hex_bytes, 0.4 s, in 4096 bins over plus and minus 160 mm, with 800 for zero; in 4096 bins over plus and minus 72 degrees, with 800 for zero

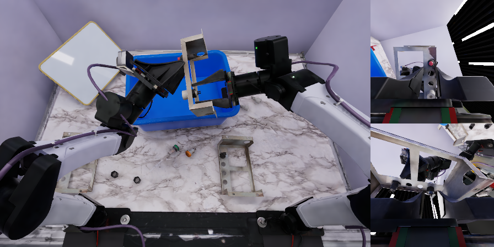R 40 403 295, -96 26 -4, 19 56 -80, 40. L -12 383 362, 62 -42 66, -25 -90 -35, 37. Camera 715, 1 89 47, 100 -1 0

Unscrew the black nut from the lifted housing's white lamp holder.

7EB7E48058037EB7FEFFF7EB8038007FF7F9805FFF
